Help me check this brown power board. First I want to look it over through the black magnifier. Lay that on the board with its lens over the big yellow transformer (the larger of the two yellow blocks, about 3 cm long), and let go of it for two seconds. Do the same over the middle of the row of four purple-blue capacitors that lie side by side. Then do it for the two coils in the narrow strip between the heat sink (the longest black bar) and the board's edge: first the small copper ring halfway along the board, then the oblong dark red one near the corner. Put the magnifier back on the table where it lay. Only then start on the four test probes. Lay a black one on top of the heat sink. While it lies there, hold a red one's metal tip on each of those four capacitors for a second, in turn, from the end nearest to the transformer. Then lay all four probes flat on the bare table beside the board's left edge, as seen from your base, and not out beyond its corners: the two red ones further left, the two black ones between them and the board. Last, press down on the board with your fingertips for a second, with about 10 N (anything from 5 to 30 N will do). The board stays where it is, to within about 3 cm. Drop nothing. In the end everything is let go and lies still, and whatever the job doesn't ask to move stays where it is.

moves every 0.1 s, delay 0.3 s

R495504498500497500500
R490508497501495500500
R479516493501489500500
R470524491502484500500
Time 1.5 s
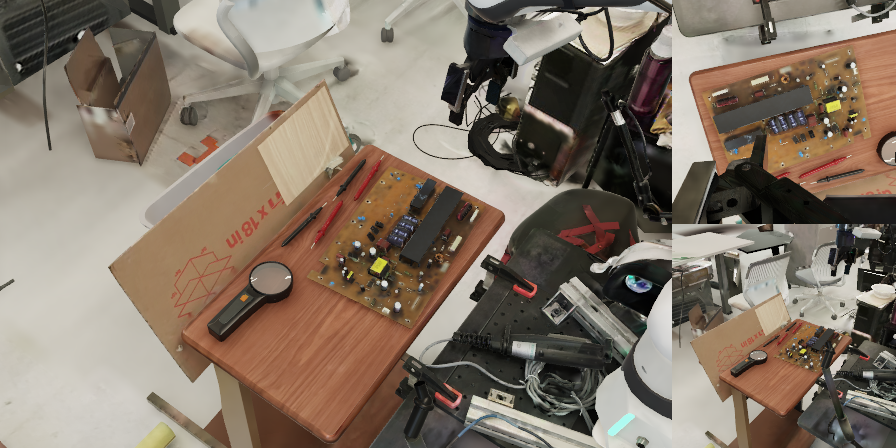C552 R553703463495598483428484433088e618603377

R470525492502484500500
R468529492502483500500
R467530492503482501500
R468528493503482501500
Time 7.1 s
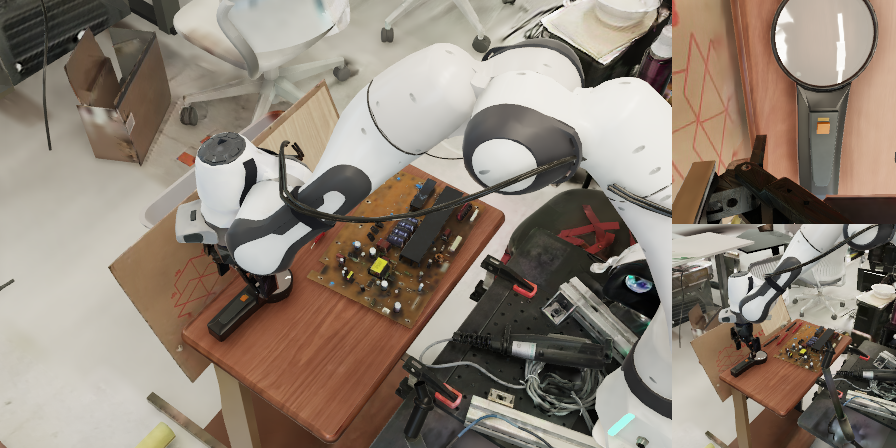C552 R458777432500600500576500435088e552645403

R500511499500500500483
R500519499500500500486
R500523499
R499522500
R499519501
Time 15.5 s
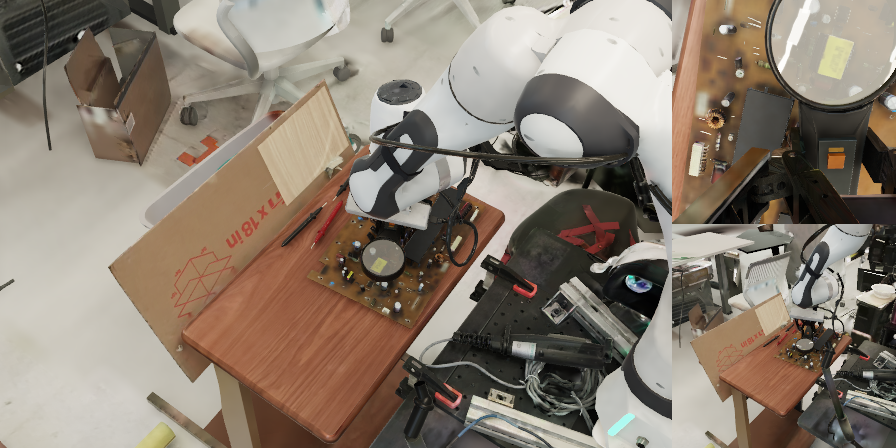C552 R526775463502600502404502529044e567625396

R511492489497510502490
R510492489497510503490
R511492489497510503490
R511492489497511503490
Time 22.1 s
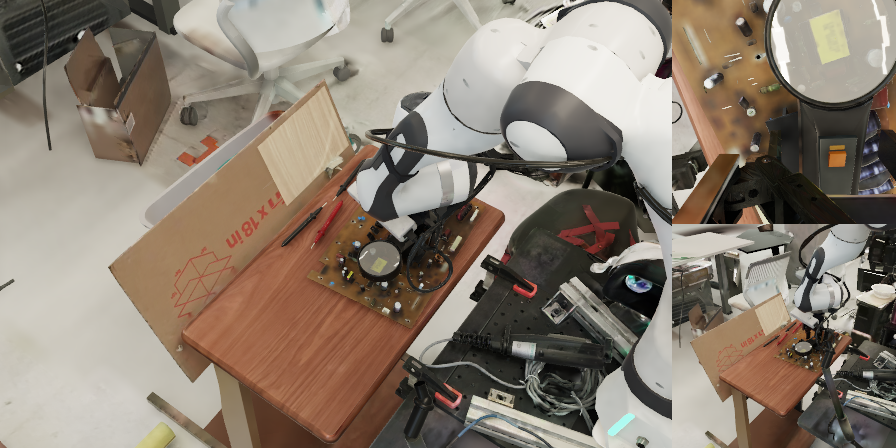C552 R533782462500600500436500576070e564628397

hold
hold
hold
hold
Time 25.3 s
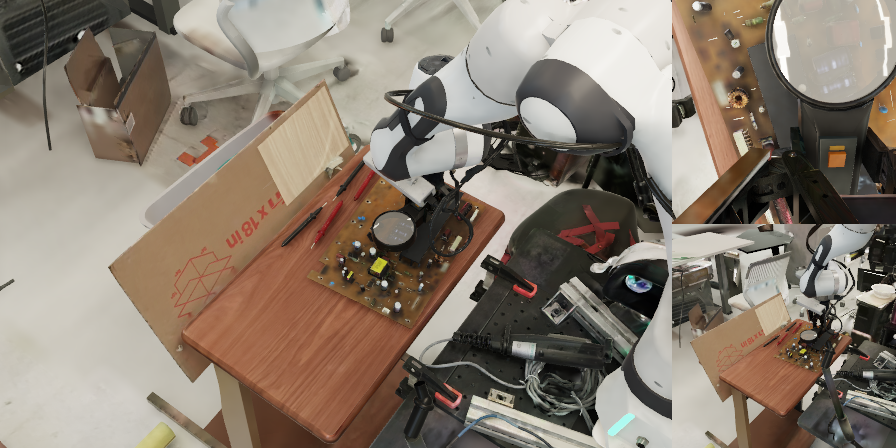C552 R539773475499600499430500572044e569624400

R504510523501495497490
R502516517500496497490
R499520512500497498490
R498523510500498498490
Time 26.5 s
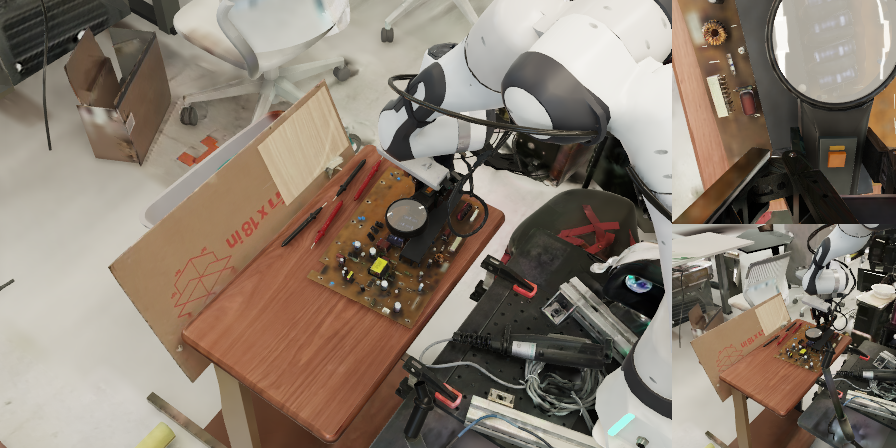C552 R545778486500600498426501567044e569630408

R496512508503500500490
R496510508503500500490
R496510508503500500490
R496510508503500500490
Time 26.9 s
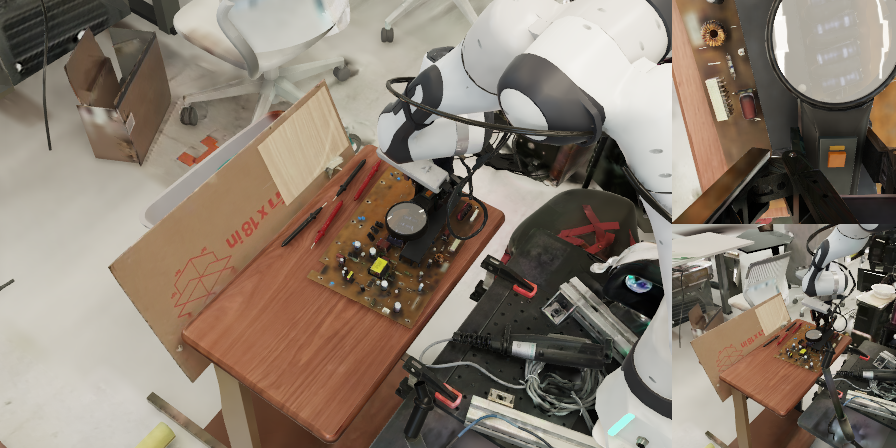C552 R545780485500600497426502567044e568631409

R497509507
R498507505
R499504503
hold
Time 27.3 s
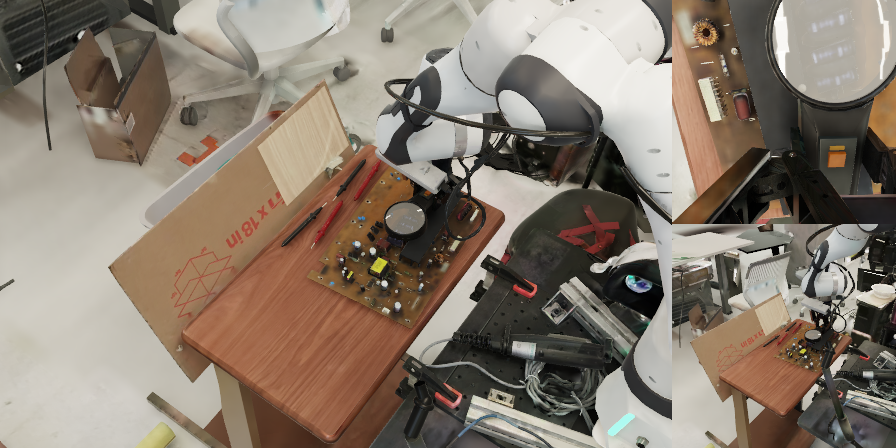C552 R544781486500600498426501567044e567632410

hold
hold
hold
hold
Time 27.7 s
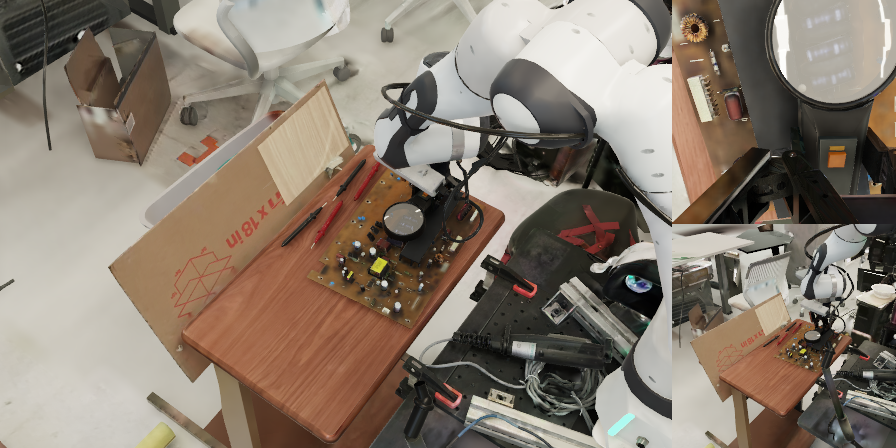C552 R544783487500600500425500567044e566633410

R500500499500500500527
R500500499500500500527
R500500499500500500527
R501500499500500500519
R501500498500500500510
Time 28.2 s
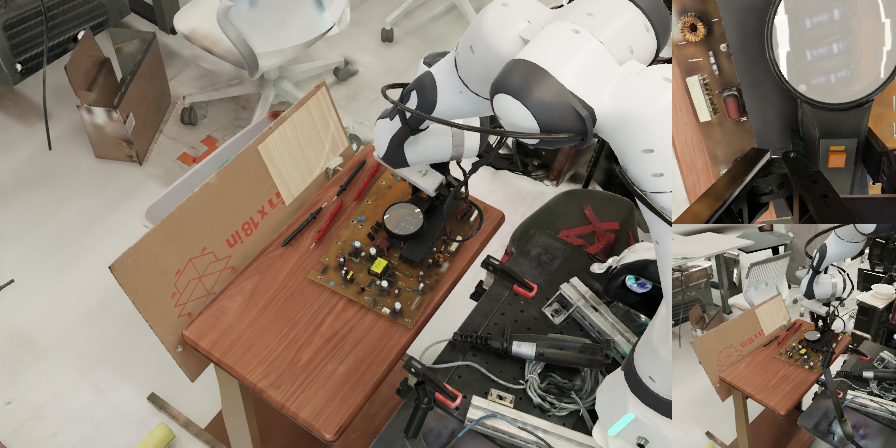C552 R544783488500600500425500567047e566633411

hold
hold
hold
hold
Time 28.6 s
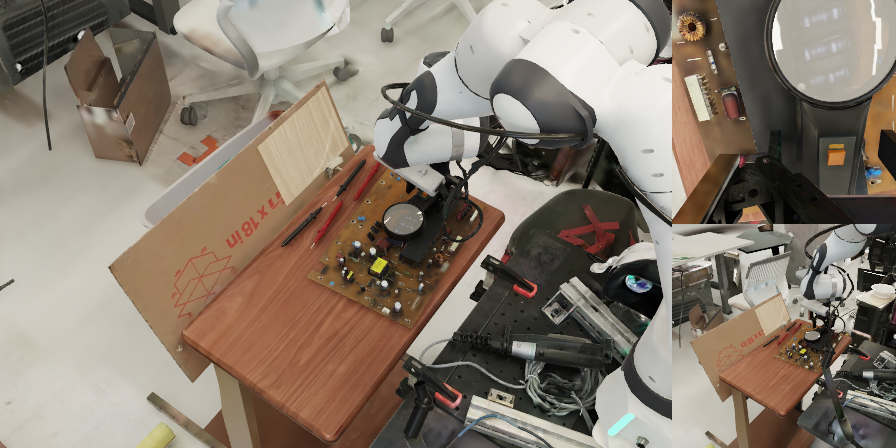C552 R544783488500600500426500567070e566633411

hold
hold
hold
hold
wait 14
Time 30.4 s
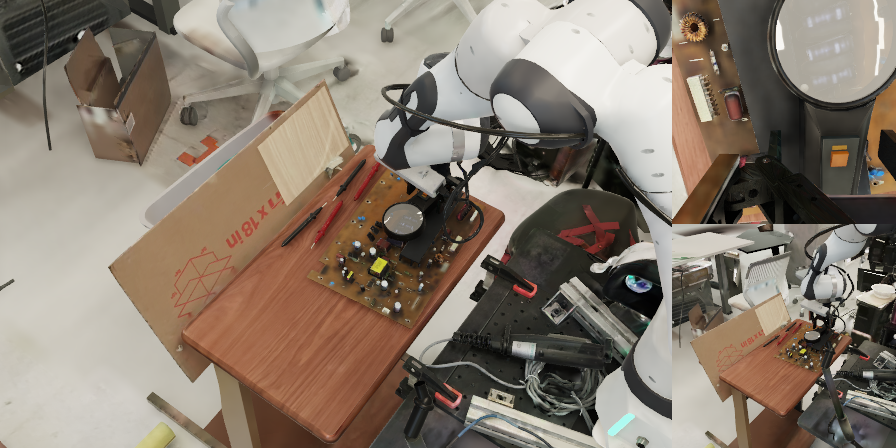C552 R544783487500600500426500567070e566633410

hold
hold
hold
hold
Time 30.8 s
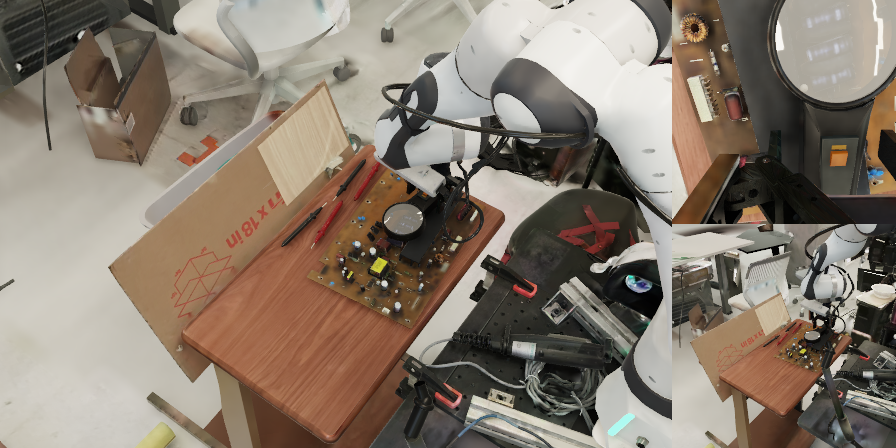C552 R544782487500600500426500567070e566633410

hold
hold
R500500500500500500460
R500500500500500500460
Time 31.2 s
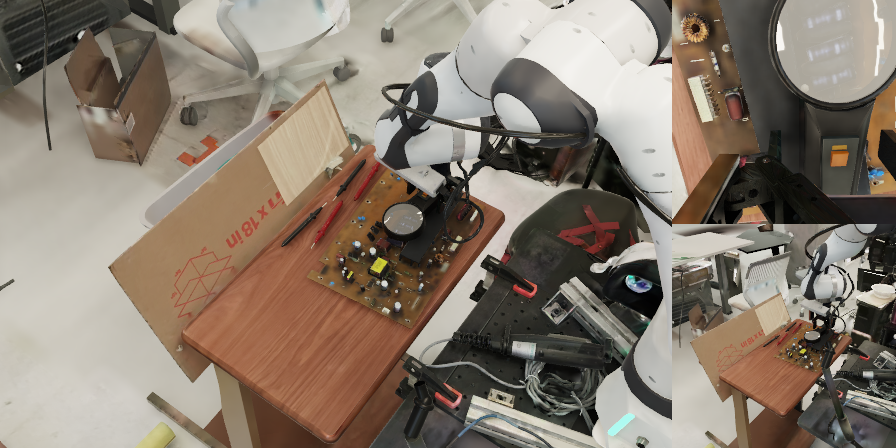C552 R544782487500600500426500567070e566633410

R500500500500500500460
R500500500500500500460
R500500500500500500460
R500500500500500500460
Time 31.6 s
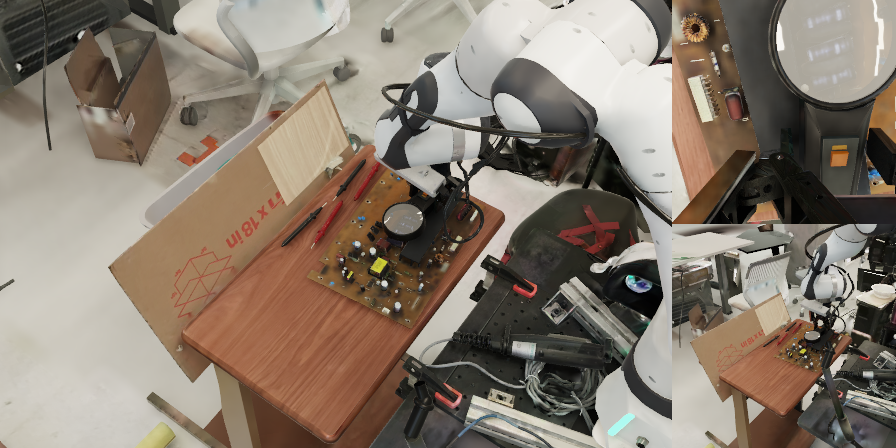C552 R544782487500600500426500567052e566633410

R500500500500500500460
R500500500500500500460
hold
hold
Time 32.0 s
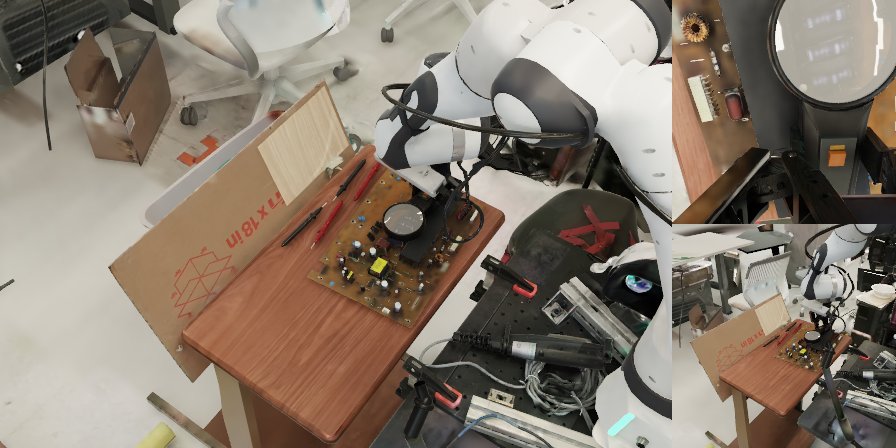C552 R544782487500600500426500567044e567633410

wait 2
R500493500
R500486500
R500478498500495500490
R500471496500491500490
R502475492499484499490
R503481488499479499490
R505488486498476498490
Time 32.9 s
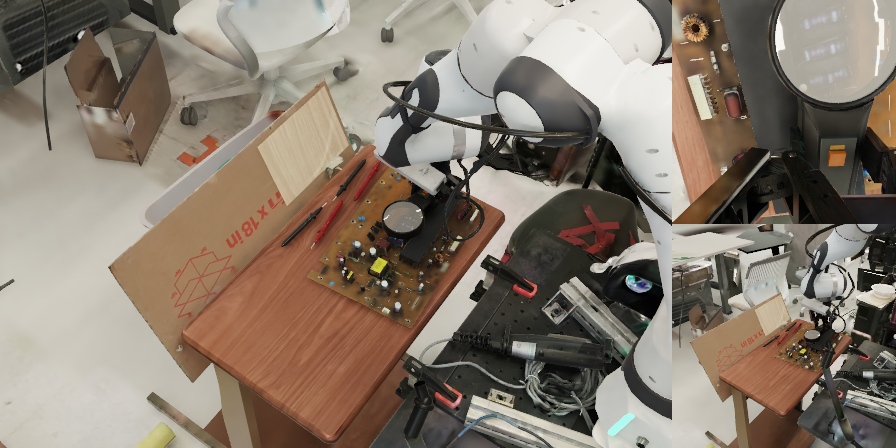C552 R543780488499600501424499565044e567632410

R505493486498474498490
R504496486499473498490
R503496488499473499490
R503496490500473499490
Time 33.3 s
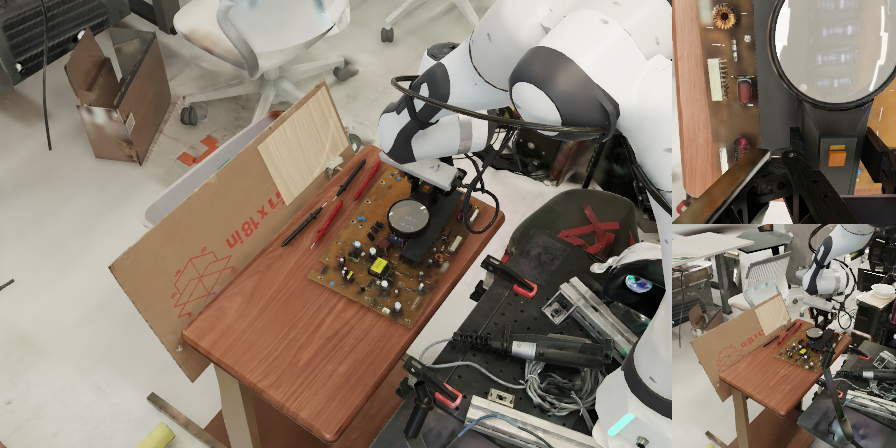C552 R543776485499600501413499549044e570628407

R504495492501473500490
R504495493501473500490
R504495492501473500490
R504496492501473500490
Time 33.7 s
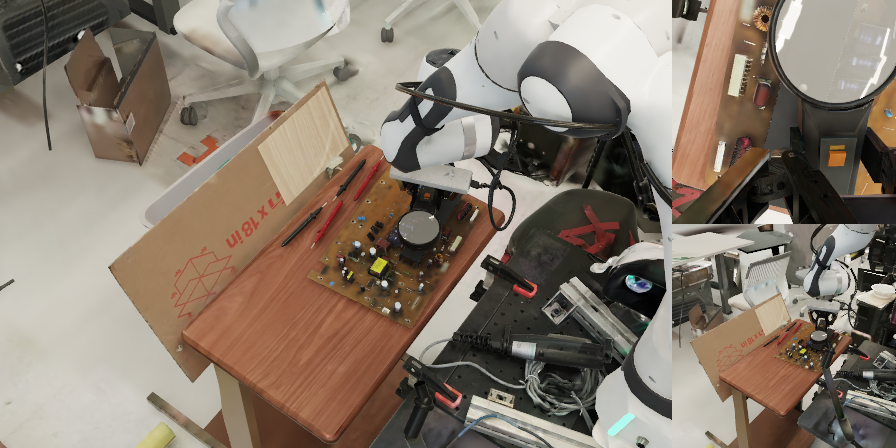C552 R543776480500600499403500523044e572626407

R504497492501474500490
R504503495501480500490
R503507498501487500490
R503510501501492499490
